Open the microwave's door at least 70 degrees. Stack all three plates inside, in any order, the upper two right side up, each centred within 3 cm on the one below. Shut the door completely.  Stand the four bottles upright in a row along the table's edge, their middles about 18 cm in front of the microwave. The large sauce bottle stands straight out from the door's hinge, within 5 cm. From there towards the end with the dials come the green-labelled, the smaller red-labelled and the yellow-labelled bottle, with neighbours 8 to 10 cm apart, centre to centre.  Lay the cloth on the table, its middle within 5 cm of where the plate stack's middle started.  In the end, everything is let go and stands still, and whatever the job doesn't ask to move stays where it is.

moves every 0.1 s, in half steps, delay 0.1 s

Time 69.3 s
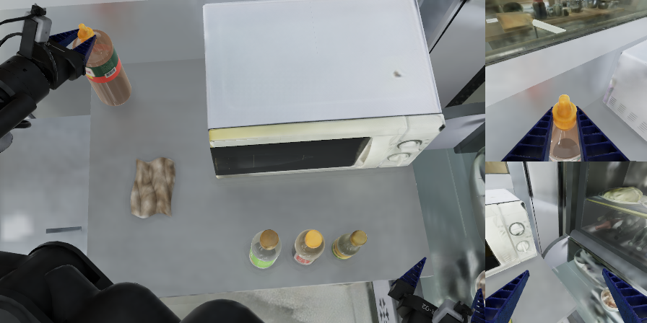C572 R597716273552524582585496447103e529710159 L427706389549534580585500448031e373652276

L572486385498552501490
L571484383498552501490
L571484383500550500490
L571486383501548502490
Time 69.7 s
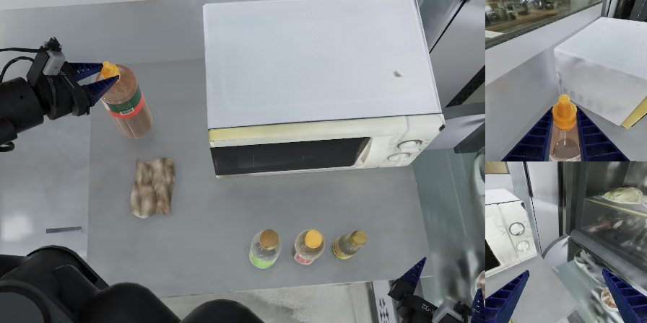C572 R597716273552524582585496447103e529710159 L443702365576534555559500419031e372644271

L570490381500546500490
L569494379498542501490
L568498377498536501490e503472492
L567502376500534500490
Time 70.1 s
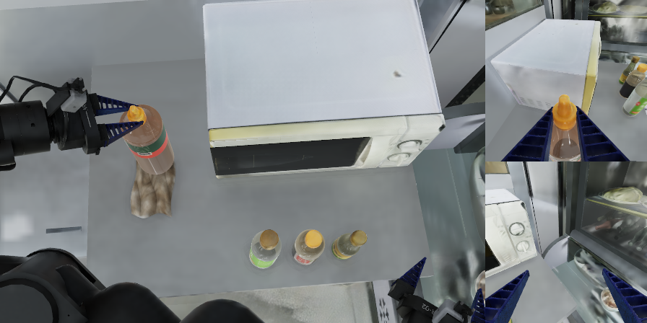C572 R597716273552524582585496447103e529710159 L458700340590535528530500405031e372640269

L570510376497532499490
L573514377497532499490
L576518380498534501490
L580520383497534499490
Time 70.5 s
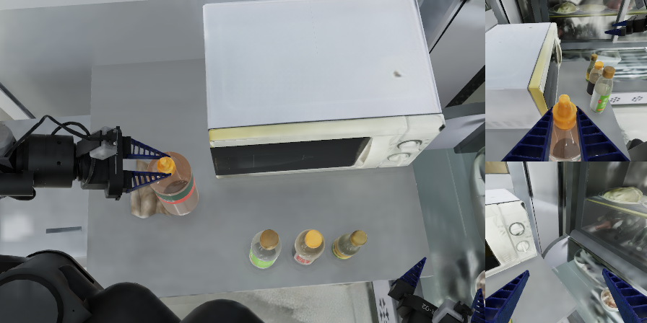C572 R597716273552524582585496447103e529710159 L473702315594535506506501400031e373637270

L583520386499534498490
L582522388497536499490
L569528408497530499490
L556534425499524498490
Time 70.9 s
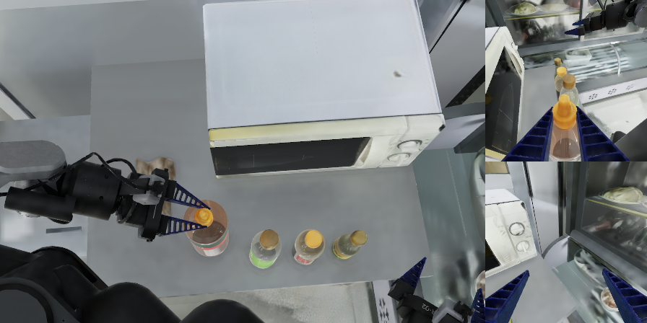C572 R597716273552524582585496447103e529710159 L490707293592535483481500402031e376640284

L532534456498514501490
L514530478498506501490
L502520495
L501506497
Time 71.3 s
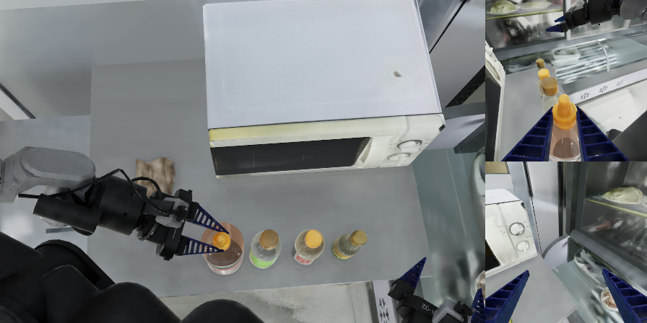C572 R597716273552524582585496447103e529710159 L496713285590535474473500404031e381646294

hold
hold
hold
hold
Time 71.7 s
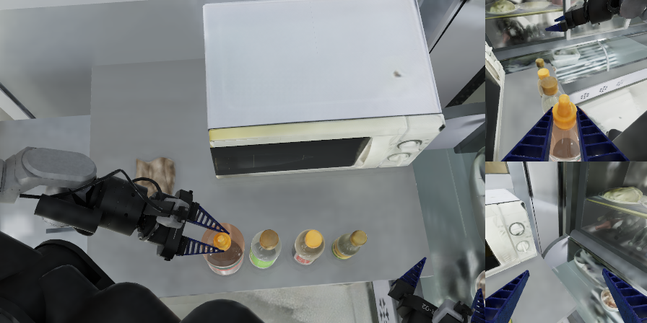C572 R597716273552524582585496447103e529710159 L496714285590535474473500404031e381647294

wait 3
L499500498500500500525
L499500498500500500525
L500500500500500500521
hold
hold
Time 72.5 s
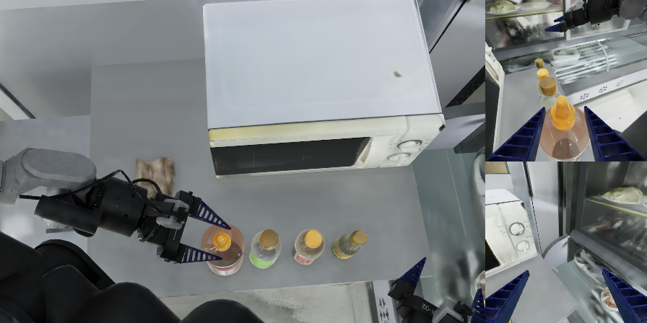C572 R597716273552524582585496447103e529710159 L496714285590534474473500404055e380647294

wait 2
L483494506
L465488510
L440496522
L424502531500496500500
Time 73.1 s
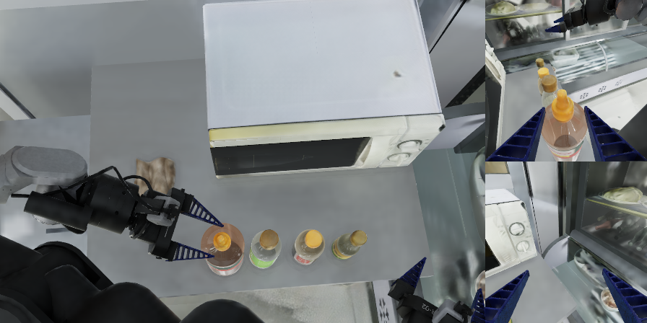C572 R597716273552524582585496447103e529710159 L491712286590534474472500404055e379644290

L415534549502490504500
L411562560501488506500
L416586566502484508500
L426596572504482509500
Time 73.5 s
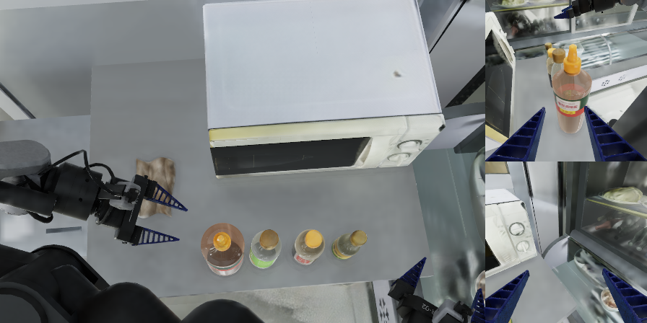C572 R597716273552524582585496447103e529710159 L474720296591536480478501402055e375644282

L436600574502480514500
L439602577503480521500
L443598582503480530500
L447594585500478538500
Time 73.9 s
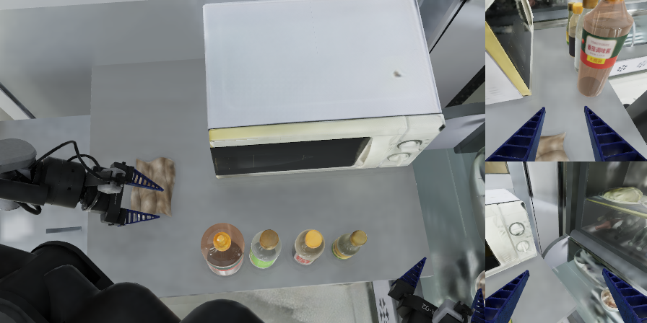C572 R597716273552524582585496447103e529710159 L460741312587548493492501400055e376652284

L456576576499482540500
L464560565498486538500
L477540546500490529500
L485526529500494520500
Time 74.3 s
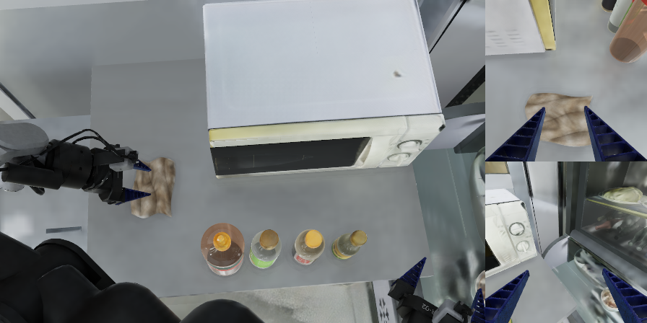C572 R597716273552524582585496447103e529710159 L451756327571570504505500400055e380650294

L493512510498498510500
hold
hold
hold
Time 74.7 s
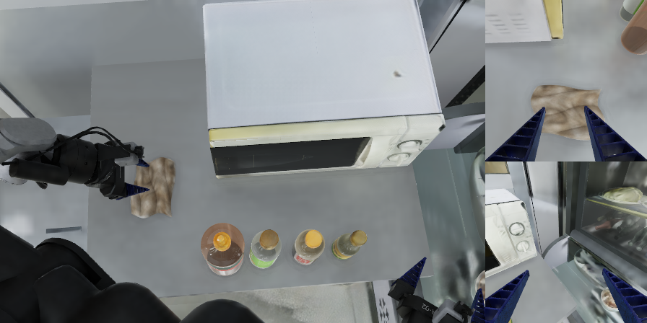C572 R597716273552524582585496447103e529710159 L450758329567574505507500400055e383649297

hold
L504520500500500500520
L509540500500500500520
L509548500499498498511
L507548501
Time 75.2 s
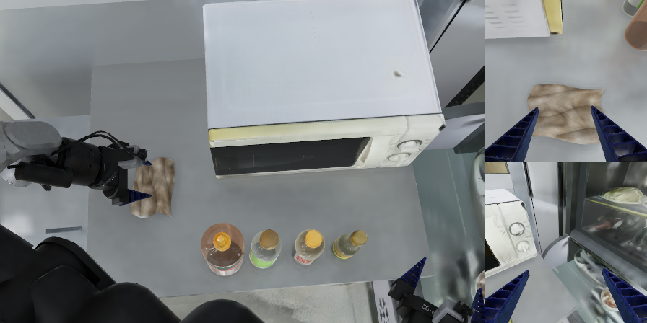C572 R597716273552524582585496447103e529710159 L451764330566575505507500400074e383653298

L504540500
L503532501
L502516499
L498508496
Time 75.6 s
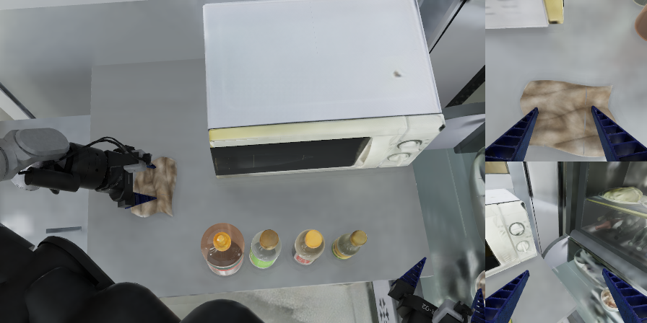C572 R597716273552524582585496447103e529710159 L452771330567574505507500400075e384661297

L496504497
L496504497
L496504497
L496504495
L496504497
L496504497
L498502496
L498502496
L498502496
L498502496
L498502496
L498502496
L498502496
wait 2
L498502496500502500460
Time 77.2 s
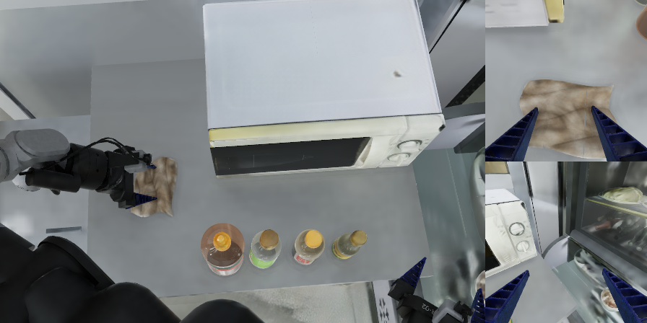C572 R597716273552524582585496447103e529710159 L452771330567574505508500400075e384662297

L498502496500502500460
L498502496498500501460
L498502501501498502460
L496502502501500502462
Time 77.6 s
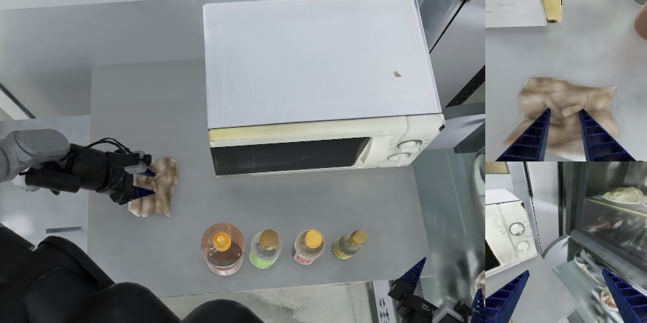C572 R597716273552524582585496447103e529710159 L452771329567574504507499400039e384662297

L496500502501500502462
L496500502501500502462
L498480501
L498460501
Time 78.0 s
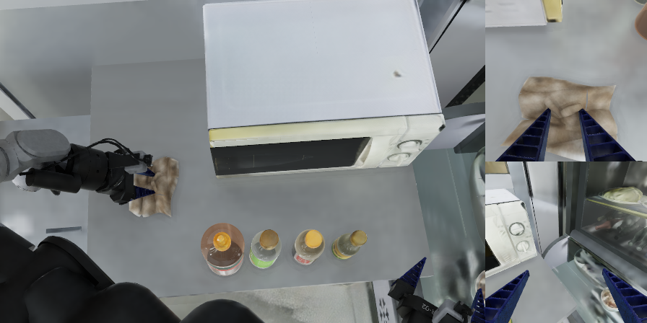C572 R597716273552524582585496447103e529710159 L452771329566575505507500400039e384660297

L504430503
L505412502
L506428499
L505450496
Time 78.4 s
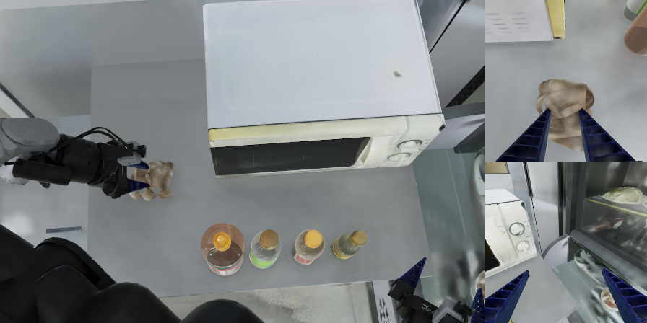C572 R597716273552524582585496447103e529710159 L451758330566575505508500400039e383648298

L504474498
L506490499
L506496499
L506496499
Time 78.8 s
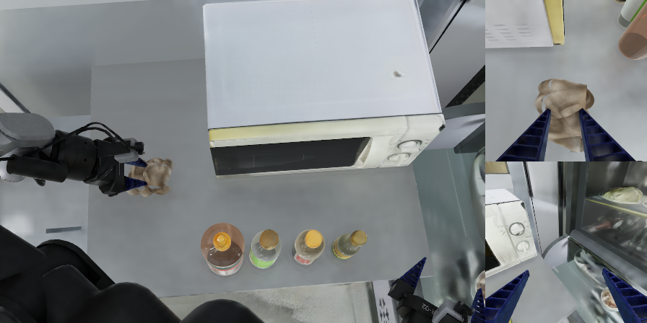C572 R597716273552524582585496447103e529710159 L451753330566575505508500400039e383643298

L507496501
L507496501
L504496500
hold
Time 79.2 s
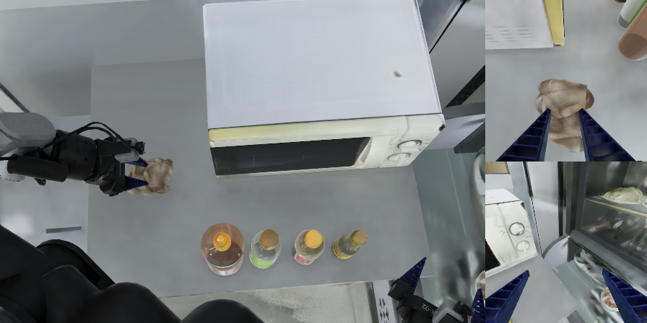C572 R597716273552524582585496447103e529710159 L451753330566575505508500400039e383643298

hold
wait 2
L481502502500490500490
L461504507500482500490
L432510525500472500490
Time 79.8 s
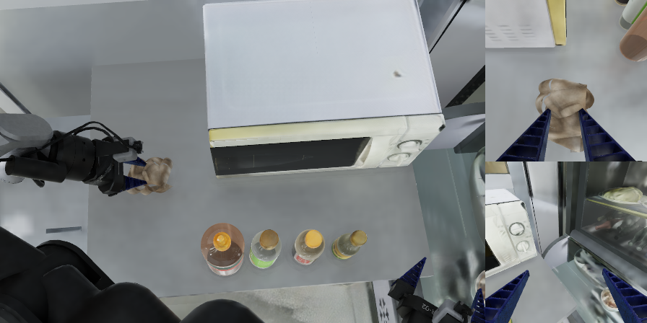C572 R597716273552524582585496447103e529710159 L449753330566575508511500401039e382643296

L415510549500468500490
L408510583500474500490
L413508611501480502490
L429508622503488501490
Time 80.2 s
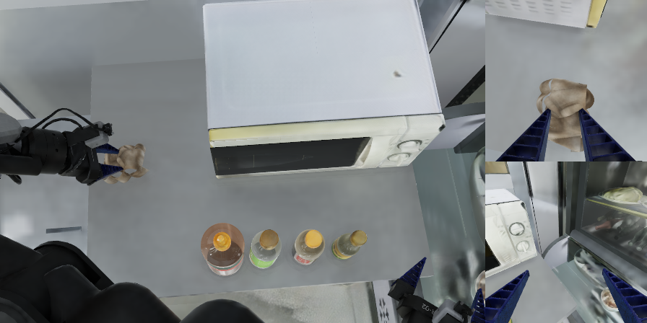C572 R597716273552524582585496447103e529710159 L433755342564574519530499405039e380647292

L443506618
L460518594
L471530571
L486540535
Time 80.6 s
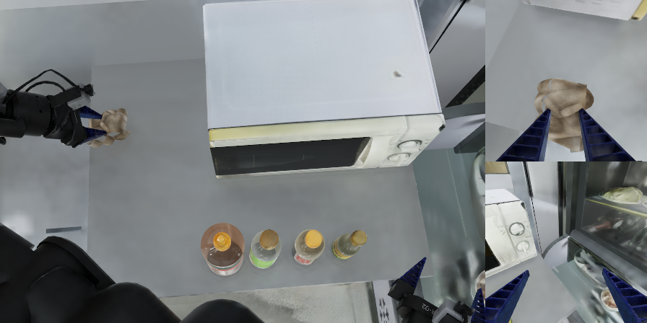C572 R597716273552524582585496447103e529710159 L423757363563574521532500405039e385658299

L493542519
L499540503
L498534501
L500520500
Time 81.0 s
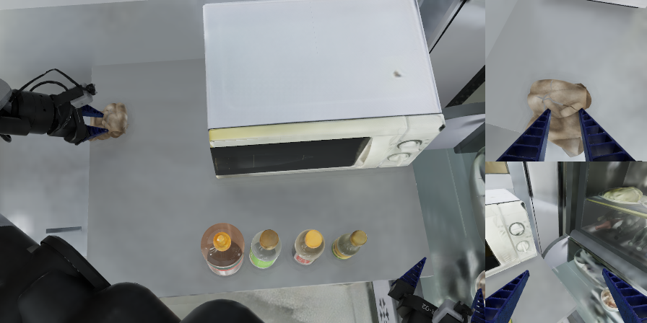C572 R597716273552524582585496447103e529710159 L422765366563574522533500406039e389669301

L500508500
L497504499
L496504497
L498506496
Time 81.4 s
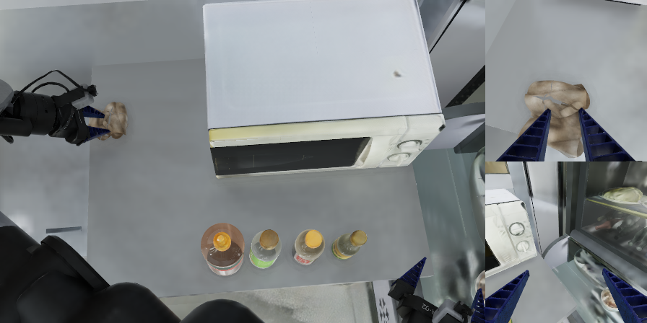C572 R597716273552524582585496447103e529710159 L422766366563574522533500406039e390671301

L499504498
hold
hold
hold
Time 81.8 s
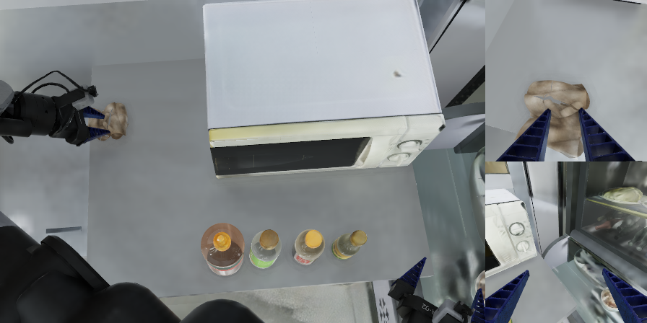C572 R597716273552524582585496447103e529710159 L422767366563574522533500406039e390671301

L499502498500500500533
L499502498500500500533
L500500500500500500528
L499498503500500500508
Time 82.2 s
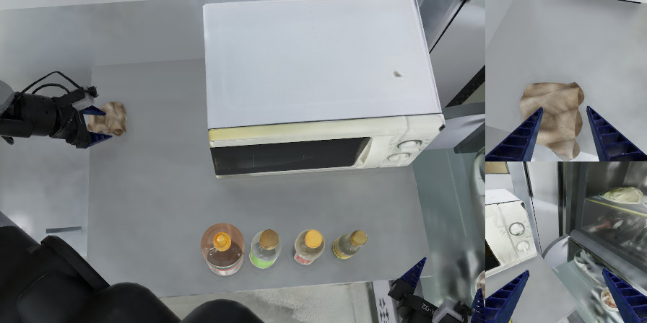C572 R597716273552524582585496447103e529710159 L422767366563574522533500406066e390671301

hold
hold
hold
L502480499
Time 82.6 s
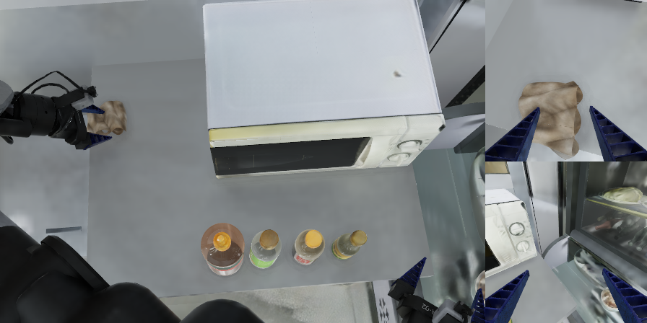C572 R597716273552524582585496447103e529710159 L421767366563574522533500406070e390670301

L500460500
L493434499
L491418495
L483412492
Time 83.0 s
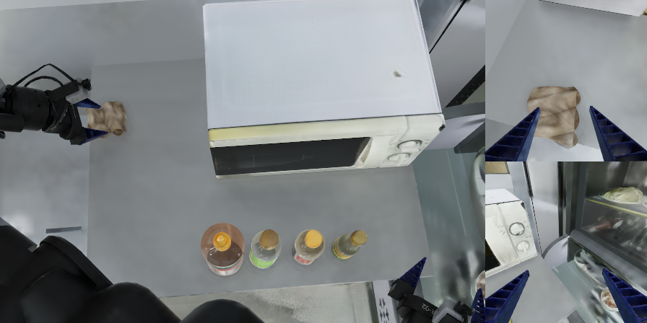C572 R597716273552524582585496447103e529710159 L421757366563574522533500406070e387661301

L475414490
L477436489
L485458492
L493480494
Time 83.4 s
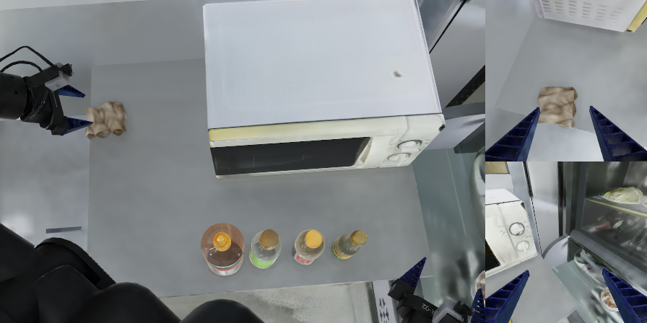C572 R597716273552524582585496447103e529710159 L417741365563574522533500406070e384646299

L497494499
hold
hold
hold
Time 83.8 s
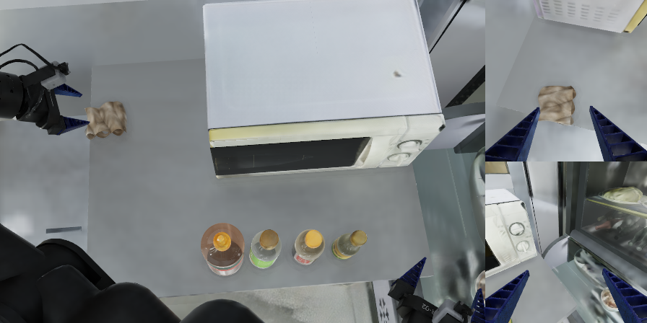C572 R597716273552524582585496447103e529710159 L416740364563574522533500406070e384644299

hold
hold
hold
hold
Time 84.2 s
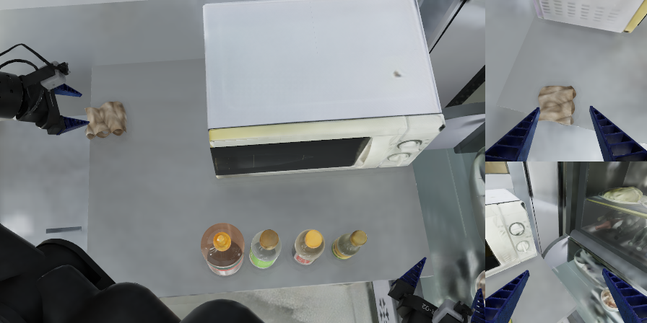C572 R597716273552524582585496447103e529710159 L416740364563574522533500406070e384644299

hold
hold
hold
hold
